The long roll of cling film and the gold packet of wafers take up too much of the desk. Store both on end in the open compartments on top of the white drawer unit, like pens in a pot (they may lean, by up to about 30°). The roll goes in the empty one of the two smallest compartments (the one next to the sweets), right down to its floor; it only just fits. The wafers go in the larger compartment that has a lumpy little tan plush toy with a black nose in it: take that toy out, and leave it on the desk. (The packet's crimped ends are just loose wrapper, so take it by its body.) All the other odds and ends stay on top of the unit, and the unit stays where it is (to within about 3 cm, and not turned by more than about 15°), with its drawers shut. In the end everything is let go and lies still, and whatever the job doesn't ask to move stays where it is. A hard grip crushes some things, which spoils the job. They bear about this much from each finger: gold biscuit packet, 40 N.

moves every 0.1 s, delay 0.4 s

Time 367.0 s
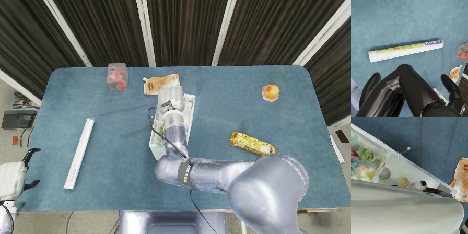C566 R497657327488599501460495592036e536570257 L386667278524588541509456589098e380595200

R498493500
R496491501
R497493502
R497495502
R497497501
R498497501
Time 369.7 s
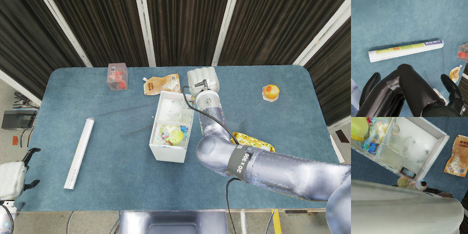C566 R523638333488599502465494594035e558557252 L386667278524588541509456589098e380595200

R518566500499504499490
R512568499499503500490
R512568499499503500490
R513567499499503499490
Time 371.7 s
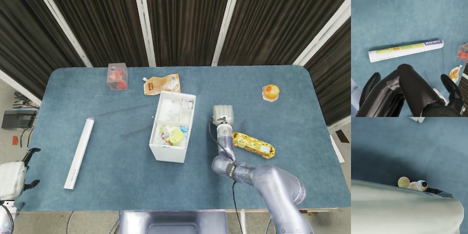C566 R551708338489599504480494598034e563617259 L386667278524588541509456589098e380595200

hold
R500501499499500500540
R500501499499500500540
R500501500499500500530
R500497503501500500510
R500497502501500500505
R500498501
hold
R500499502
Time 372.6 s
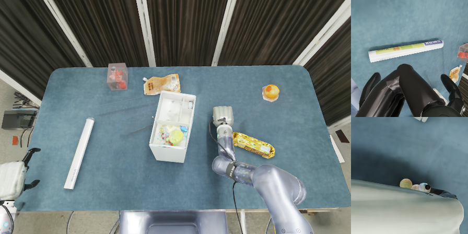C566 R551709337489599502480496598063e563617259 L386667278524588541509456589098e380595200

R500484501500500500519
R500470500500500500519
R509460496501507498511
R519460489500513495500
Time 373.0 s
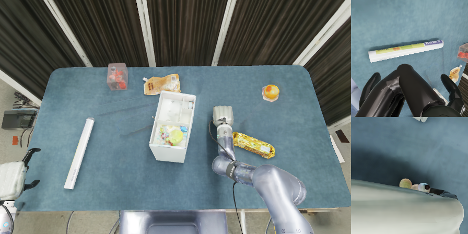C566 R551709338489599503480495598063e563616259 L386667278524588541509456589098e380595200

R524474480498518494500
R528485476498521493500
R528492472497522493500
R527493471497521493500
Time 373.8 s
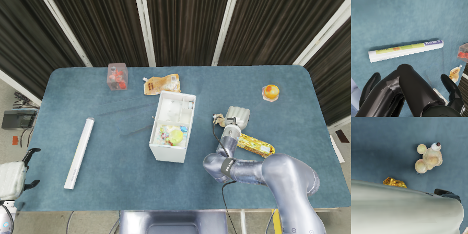C566 R565691326502600500514500599079e562603262 L386667278524588541509456589098e380595200

R518526482498505498500
R511518490
R504508498
R501504498
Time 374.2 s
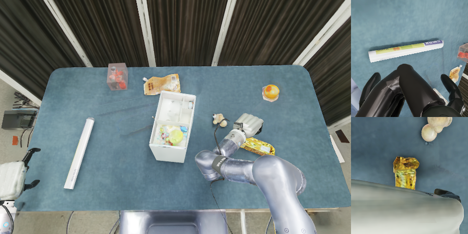C566 R576692316510599496539499592079e558606262 L386667278524588541509456589098e380595200

hold
hold
hold
R500503500
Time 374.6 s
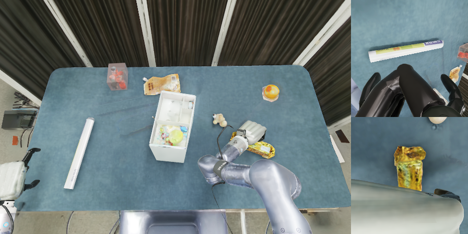C566 R580698312511599495542500591079e559612261 L386667278524588541509456589098e380595200

R500506500
R500507500
R500507499
R500507499
R500508499
R500507500
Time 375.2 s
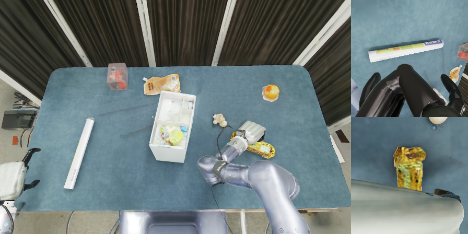C566 R580699312511599495542500591080e558613260 L386667278524588541509456589098e380595200

R500507500
R500507500
R499508499
R499507499
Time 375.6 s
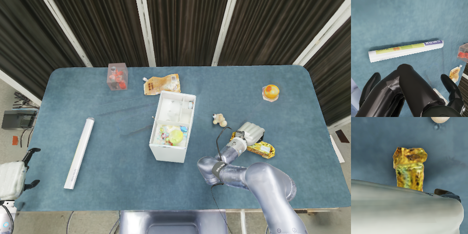C566 R580702312511599495542500591080e558615260 L386667278524588541509456589098e380595200

R500507499
R500507500
R500506500
R500505499
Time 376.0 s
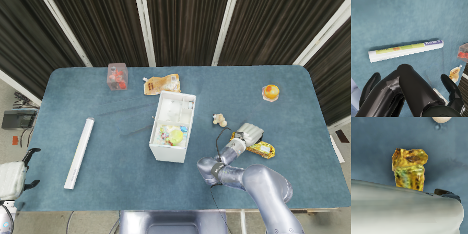C566 R580704312511599495542500591080e557618259 L386667278524588541509456589098e380595200

R500504499
R500503500500500500460
R500501500500500500460
R500500500500500500460
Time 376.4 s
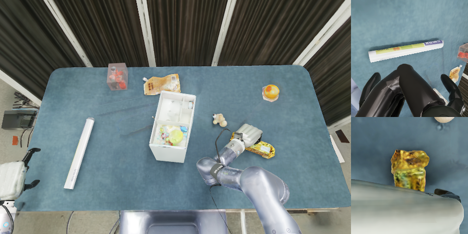C566 R580707312511599495542500591080e556620258 L386667278524588541509456589098e380595200

R500500500500499500461
R500500500500499500471
R500500500500500500471
R500500500500500500471
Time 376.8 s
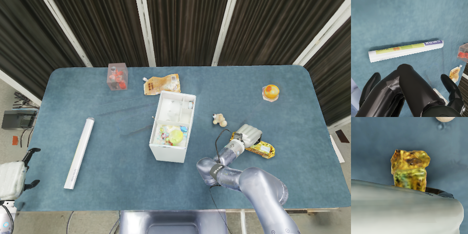C566 R580707312511599495542500591039e556621258 L386667278524588541509456589098e380595200

hold
hold
hold
hold
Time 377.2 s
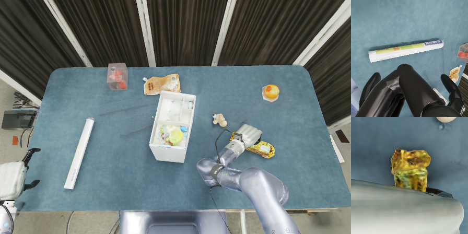C566 R580708312511599495541500591036e556620258 L386667278524588541509456589098e380595200

R500486500
R500472500
R494454506503500505490
R487446509504500511490
R480444511506500516490
R476445512507500519490
R473448511506499520490
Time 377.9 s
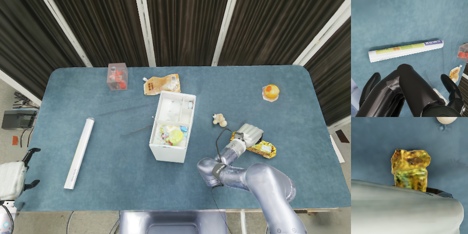C566 R579701311509599494540502592036e559614260 L386667278524588541509456589098e380595200

R474448512506499521490
R474449511506499521490
R474449511506499521490
R473450510506499521490
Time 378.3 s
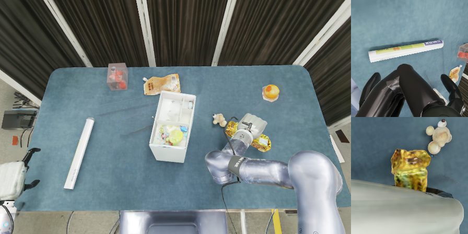C566 R569681315485599500538505592036e570593261 L386667278524588541509456589098e380595200

R473450510506499521490
R473451510506498521490
R472451510506498521490
R472451509506499521490
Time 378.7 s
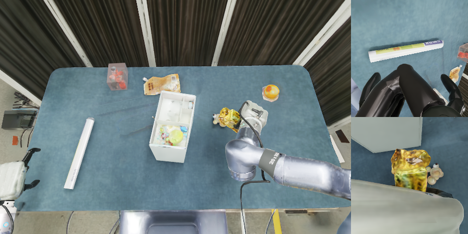C566 R557661318456590507534510594036e581578255 L386667278524588541509456589098e380595200

R471450509506499522490
R471451510506498522490
R471452510506498521490
R463460510506499521490
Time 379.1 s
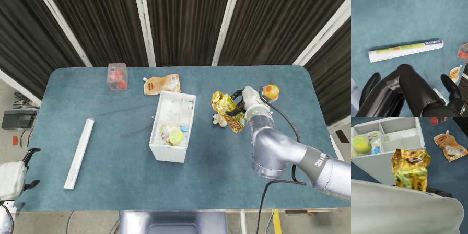C566 R545641322432572511528512595036e589569246 L386667278524588541509456589098e380595200

R454467511505499522490
R444486511505497519490
R437497512505497517490
R441508508503497513490
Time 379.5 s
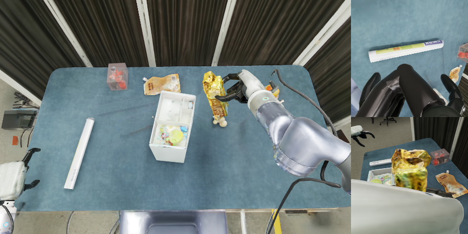C566 R532622326413547515523512597036e593566241 L386667278524588541509456589098e380595200

R450510507503498510490
R468508505502499506490
R479505503501498503490
R492501503
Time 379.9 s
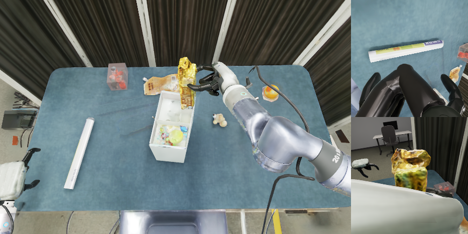C566 R510617330403521515518512598036e589573248 L386667278524588541509456589098e380595200

R496500501
R498498500
R499498500
hold
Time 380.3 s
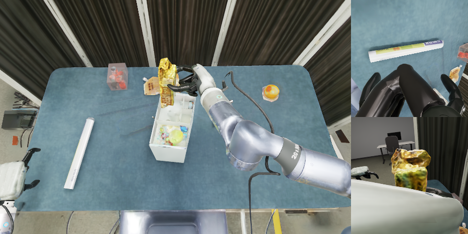C566 R499619332402513514515511598036e583580255 L386667278524588541509456589098e380595200

hold
R500507500502500500490
R502516499503500500490
R502524498
R503524500
R501523500
R501523499
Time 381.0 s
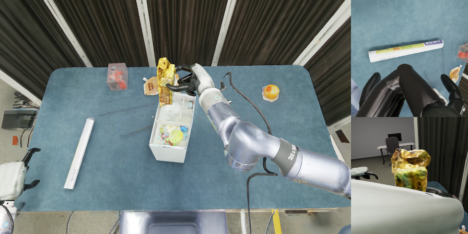C566 R498620332402512514515509598036e582582255 L386667278524588541509456589098e380595200

R500517499
R500511500
R500505500
R500502500
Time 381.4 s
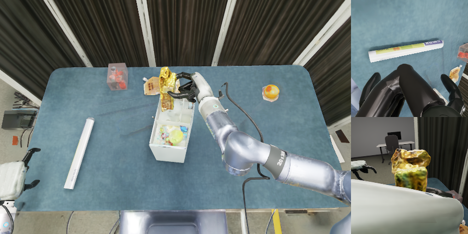C566 R499630332402512514515508599036e583588256 L386667278524588541509456589098e380595200

hold
hold
R500503500
R500506500
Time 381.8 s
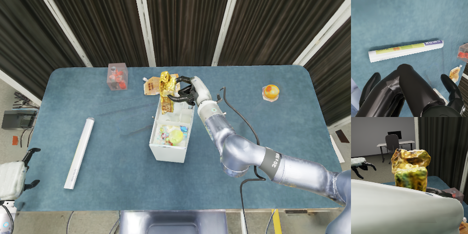C566 R499633331402512514515508599036e583591256 L386667278524588541509456589098e380595200

R501507500
R502506501
R501505501
R501505500
R500505500
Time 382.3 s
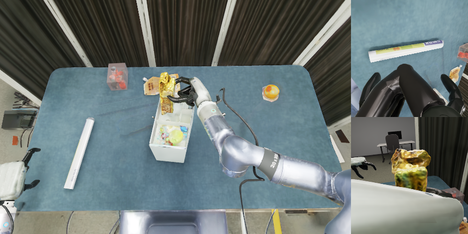C566 R498635331402512514515508599036e583592256 L386667278524588541509456589098e380595200

R500504500
R500504500
R501504500
R501505500
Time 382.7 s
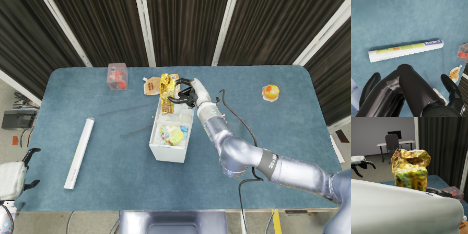C566 R499636331402512514515508599036e583594256 L386667278524588541509456589098e380595200

R500505500
R500505500
R501504500
R501504500
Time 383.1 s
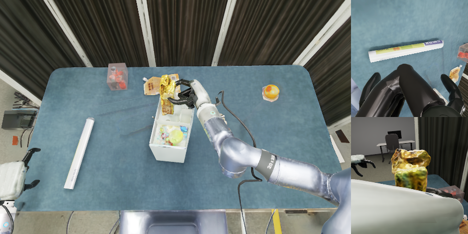C566 R499638331402512514515508599036e583595256 L386667278524588541509456589098e380595200

R500500500
hold
hold
hold
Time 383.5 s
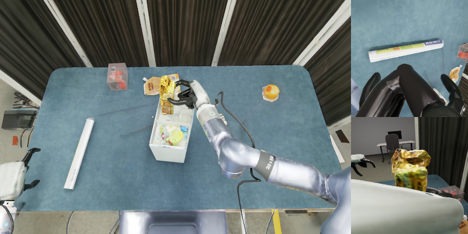C566 R498639331402512514515508599036e583596256 L386667278524588541509456589098e380595200

hold
R500501500501500500540
R500501500501500500540
R501501500500500500535
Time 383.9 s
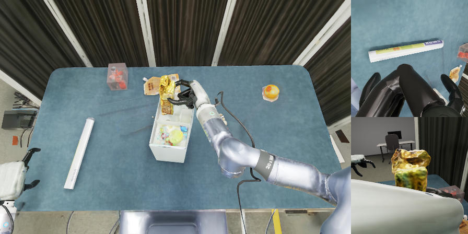C566 R498639331402512514515508599036e583596256 L386667278524588541509456589098e380595200

R501501500500500500515
R500500500500500500507
hold
hold
hold
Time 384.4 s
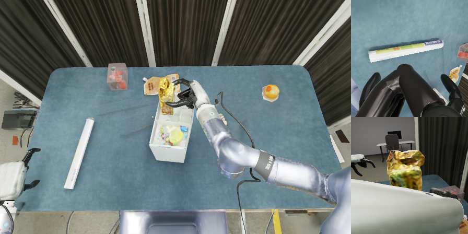C566 R498639331402512514515508599067e583596256 L386667278524588541509456589098e380595200

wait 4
R513499498 L502503501499503502500
R527497496 L504506502497507505500
R543496496 L509511504495512508500
R549495495 L510513505494516510500
R552495494 L512515506494517511500
R552495493 L511516506494518512500
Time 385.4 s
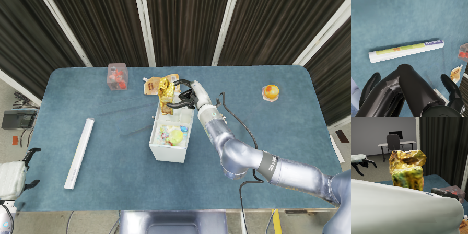C566 R501638331402512513514508599070e586595254 L386667278523589540512457589098e380595201

R547495494 L512516505493518512460
R544496494 L511516505493518512460
R531496496 L512516506494518512481
R521497497 L512516506494518513500
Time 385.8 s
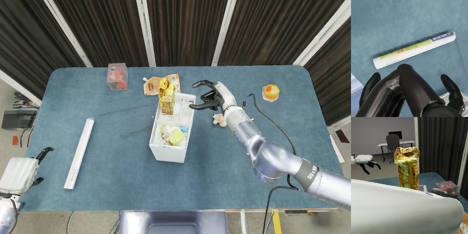C566 R519637328402512513514508599070e598591244 L390673281518594528536467587098e381593207

R509498498 L513516505493518512500
R504500500 L512515505493518512500
L510515506493518512500
L511516506493518512500
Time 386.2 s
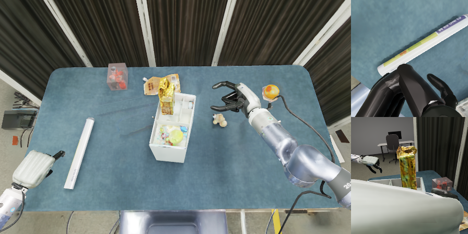C566 R534635327402512514515508599070e606586234 L395679283507598516561483577057e382592214

L510516505494518512500
L511517504494518512500
L506519504494518512500
L503521503493518512500
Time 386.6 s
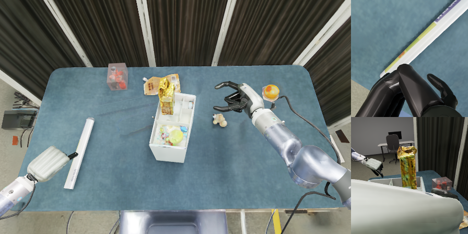C566 R535635326402512514515508599070e607585233 L399685285493600506580502560057e385590223

L497523501493517512500
L494524500494517511500
L495519499496513508500
L498513498497509506500
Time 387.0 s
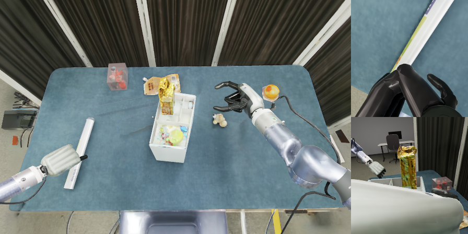C566 R535635326402512514515508599070e607585233 L402692287478597501590520538057e389591232

L499507499498505503500
L499505500499503502500
L500503499
hold
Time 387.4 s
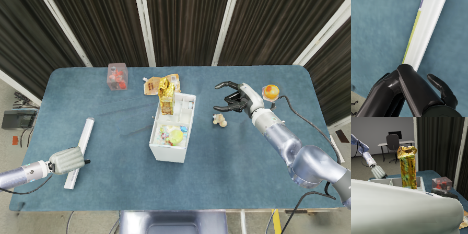C566 R535635326402512514515508599070e607585233 L400700288465594500592535518057e393596239

hold
hold
L500503500
L499505500
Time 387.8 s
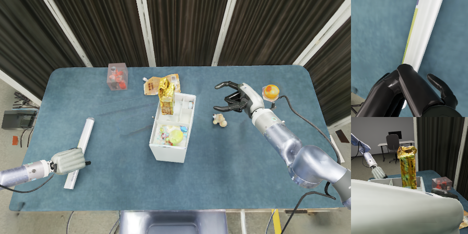C566 R535635326402512514515508599070e607585233 L399702287462593500592537514057e394597240

L498506499
L497506498
L498506498
L498506498
L498506498
L498506498
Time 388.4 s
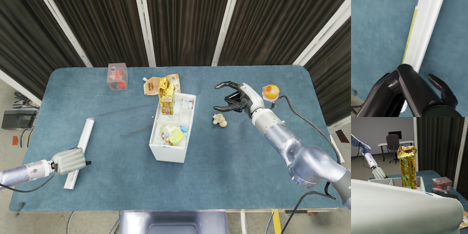C566 R535635326402512514515508599070e607585233 L399703288462592500592538514057e395599240

L498506498
L497507498
L497507498
L498506498
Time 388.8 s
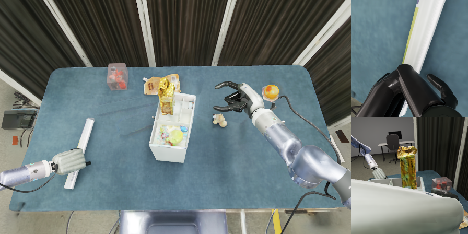C566 R535635326402512514515508599070e607585233 L398705288462592500592538514057e395603239

L499505498
L499505498
L499505498
L499504498
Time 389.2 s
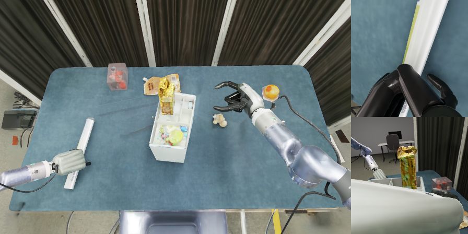C566 R535635326402512514515508599070e607585233 L397708288462592500592538514057e395606239

L499503498
L500500500
hold
hold
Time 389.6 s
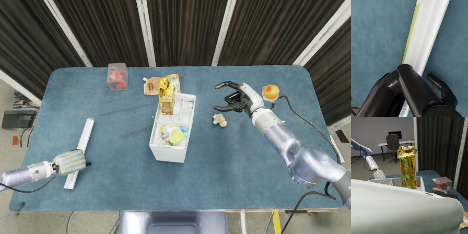C566 R535635326402512514515508599070e607585233 L396709288462593500592538514057e395609238

hold
L500500500500500500460
L500500500500500500460
L500500500500500500469
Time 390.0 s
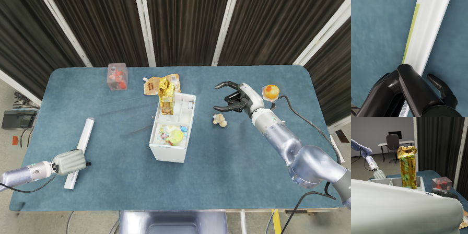C566 R535635326402512514515508599070e607585233 L396709288462593500592537514057e396609238

L500500500500500500469
L500500500500500500469
hold
hold
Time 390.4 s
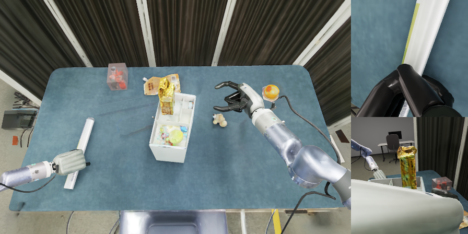C566 R535635326402512514515508599070e607585233 L396709288462593500592537514037e396609238

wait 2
L504486500
L509472500
L517454504499496496490
L525446506497492492490
L532441508495490488490
L534441509494488486490
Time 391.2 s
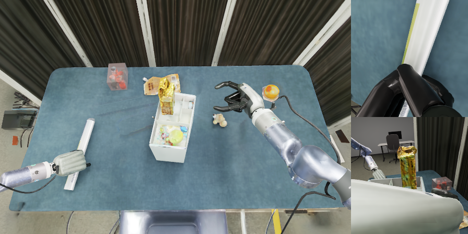C566 R535635326402512514515508599070e607585233 L398706287462593499592537513037e395604239

L536441508494488486490
L536441506494489486490
L535441506494489486490
L535441506494488486490
